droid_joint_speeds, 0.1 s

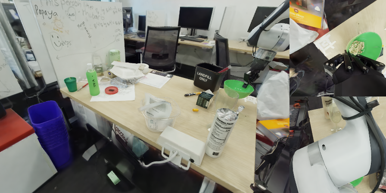R joints -32 43 -18 -98 31 128 -53, 455 -446 106, 7 22 -97, 27 93 23, 5. Camera 266 531 505, 64 -55 -53, -64 -77 2

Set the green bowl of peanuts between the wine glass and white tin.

[0.00, 0.02, 0.00, 0.02, 0.01, 0.00, 0.00, 1.00]
